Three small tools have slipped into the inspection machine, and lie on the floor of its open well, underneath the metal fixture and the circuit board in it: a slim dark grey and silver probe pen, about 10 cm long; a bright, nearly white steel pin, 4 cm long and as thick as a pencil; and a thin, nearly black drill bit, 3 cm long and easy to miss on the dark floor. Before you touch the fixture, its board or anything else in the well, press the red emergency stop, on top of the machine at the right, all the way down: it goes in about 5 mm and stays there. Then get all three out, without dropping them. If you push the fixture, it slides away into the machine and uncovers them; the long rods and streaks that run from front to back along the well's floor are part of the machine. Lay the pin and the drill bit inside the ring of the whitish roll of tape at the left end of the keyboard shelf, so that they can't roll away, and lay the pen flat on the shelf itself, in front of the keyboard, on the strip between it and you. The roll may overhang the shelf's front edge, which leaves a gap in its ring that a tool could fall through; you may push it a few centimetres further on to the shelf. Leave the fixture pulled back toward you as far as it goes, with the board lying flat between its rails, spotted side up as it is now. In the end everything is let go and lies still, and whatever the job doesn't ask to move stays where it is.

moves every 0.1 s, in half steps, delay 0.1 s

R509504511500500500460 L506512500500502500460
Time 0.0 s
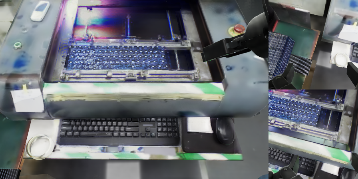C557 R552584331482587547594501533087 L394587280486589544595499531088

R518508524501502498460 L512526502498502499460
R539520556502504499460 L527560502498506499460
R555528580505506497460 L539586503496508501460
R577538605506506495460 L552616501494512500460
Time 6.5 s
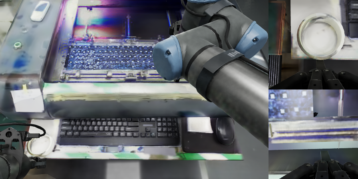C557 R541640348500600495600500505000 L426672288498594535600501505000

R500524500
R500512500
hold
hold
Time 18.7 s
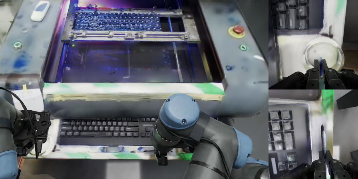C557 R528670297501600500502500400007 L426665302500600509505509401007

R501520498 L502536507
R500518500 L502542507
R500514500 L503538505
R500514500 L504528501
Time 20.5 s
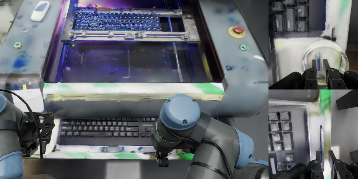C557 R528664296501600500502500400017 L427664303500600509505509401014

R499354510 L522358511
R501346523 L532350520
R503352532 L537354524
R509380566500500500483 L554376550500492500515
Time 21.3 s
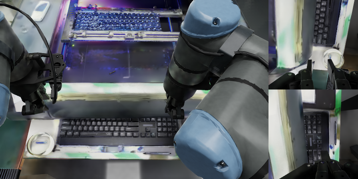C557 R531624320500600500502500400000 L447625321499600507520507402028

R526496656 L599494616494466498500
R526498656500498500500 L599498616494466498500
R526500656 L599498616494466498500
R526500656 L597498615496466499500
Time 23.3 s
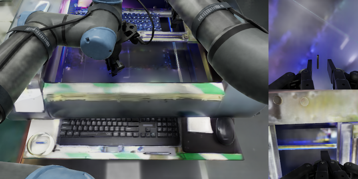C557 R547642423500600500504500400000 L484650366500600501558501419028

R502514501
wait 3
L499504502500504500500
L500510506500508500500
L500510506500508500500
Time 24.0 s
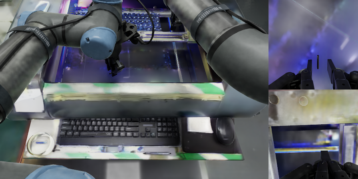C557 R547644423500600500504500400000 L485651366500600501557501418028

L501508504
L499504502500500500472
L499502502500500500472
L500500500500500500474
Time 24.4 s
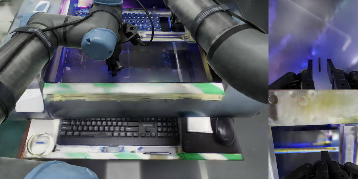C557 R547644423500600500504500400000 L485652367500600501556501417010

L500500500500500500490
hold
hold
L500486500
L498470499
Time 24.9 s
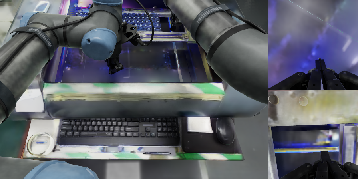C557 R547644423500600500504500400000 L485652367500600500556500417002

L494432494
L489404488
L478382477
L469376465
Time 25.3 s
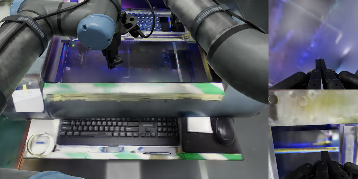C557 R547644423500600500504500400000 L483638365500600500556500417002

L447402440502512501498
L430434420502522501498
L411476395500530500498
L401490386500530500498
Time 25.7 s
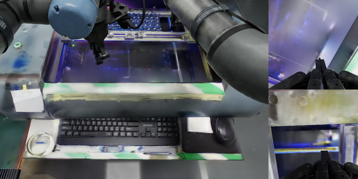C557 R547644423500600500504500400000 L472624351500600501546501411002

L397500377500530500498
L399498379502530501498
L399500379500530500498
L399500379500530500498
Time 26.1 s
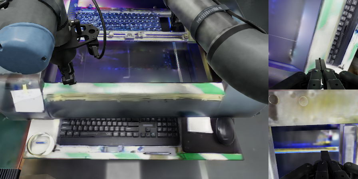C557 R547644423500600500504500400000 L453624329500600501528501404002

L399510379500532500498
L400518382500532500498
L413552402500526500498
L426580419500518500498
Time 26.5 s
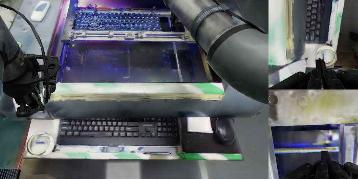C557 R547644423500600500504500400000 L435628308500600500508500400002

L451620449502508501498
L464638468
L477638485
L481622488
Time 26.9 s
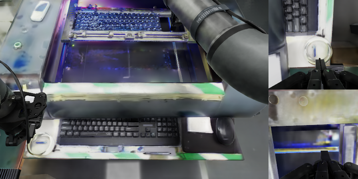C557 R547644423500600500504500400000 L428652300500600501505501400002

L490586493
L495562496
L498528499
L498512499
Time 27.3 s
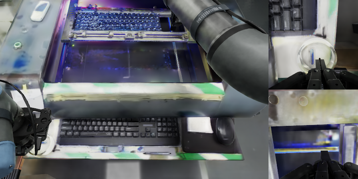C557 R547644423500600500504500400000 L427665300500600501505501400002

hold
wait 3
R499500489 L501512498
R500500479 L503522497
R500496465 L504538495
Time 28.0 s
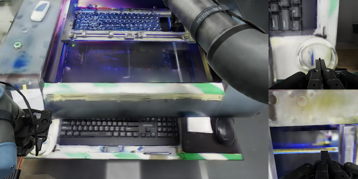C557 R548645422500600500504500400000 L427666299500600501505501400003

R500492458 L502544494
R501494429 L502538494
R503494409 L501528496
R505494389 L501518498
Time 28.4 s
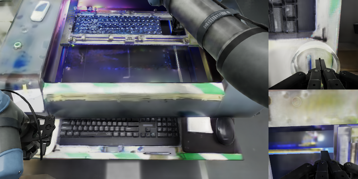C557 R548645411500600500504500400000 L427672299500600501505501400003

R505494389 L500516500
R503494386 L500510500498500499514
R503494386 L500504500498500499506
R503494386 L501502498500500500506
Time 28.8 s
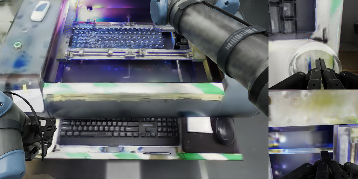C557 R549645390500600500504500400000 L427675298500600500505500400014

R505496389 L500500500500500500494
R504496411
R502496432
R500496460
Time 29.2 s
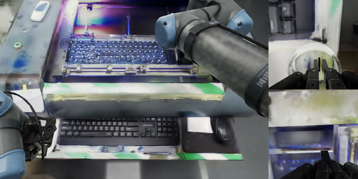C557 R550645374500600500504500400000 L427675298500600500505500400008

R499496468
R500498485
R500498492
hold
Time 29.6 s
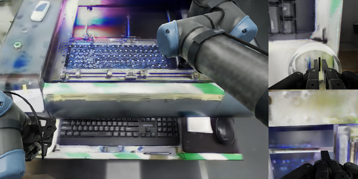C557 R550644370500600500504500400000 L427674298500600500505500400008

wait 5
R499498496
R500498494
R500498494
R500498494
R500498494
